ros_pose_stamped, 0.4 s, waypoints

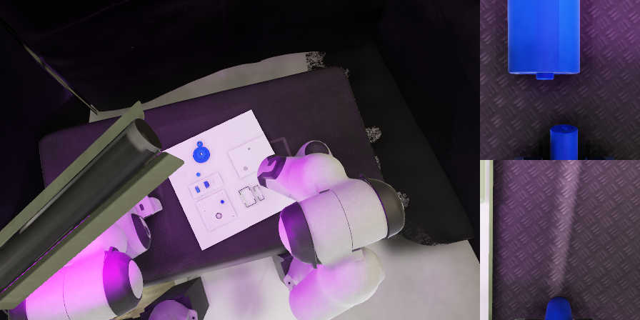R 336 -335 35, 0 0 -100, 13 -99 0, 15. L 365 258 15, -1 0 -100, 13 -99 0, 24. Camera 194 -61 1257, 20 -7 -98, -32 -95 0
right_pose: {position: {x: 0.3360, y: -0.3353, z: 0.0354}, orientation: {x: 0.998, y: 0.066, z: 0.000, w: 0.001}}
right_gripper: {position: 0.0151}
left_pose: {position: {x: 0.3648, y: 0.2580, z: 0.0146}, orientation: {x: 0.998, y: 0.064, z: -0.003, w: 0.000}}
left_gripper: {position: 0.0241}

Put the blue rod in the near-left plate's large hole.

right_pose: {position: {x: 0.3316, y: -0.3100, z: 0.0884}, orientation: {x: 0.998, y: 0.066, z: -0.001, w: 0.001}}
right_gripper: {position: 0.0000}
left_pose: {position: {x: 0.3646, y: 0.2581, z: 0.0145}, orientation: {x: 0.998, y: 0.064, z: -0.003, w: 0.000}}
left_gripper: {position: 0.0253}
